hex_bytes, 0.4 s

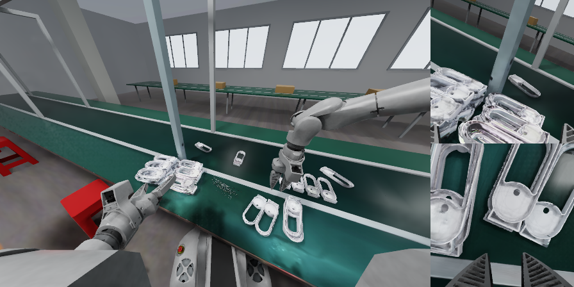R 298 501 374, -1 100 0, -97 -1 26, 32. L -229 404 332, 2 35 94, 95 -30 10, 119. Base. Camera 611, 0 55 84, 100 0 0

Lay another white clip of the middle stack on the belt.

9AD8E98128077F445BB8C800800800800800800036800800800
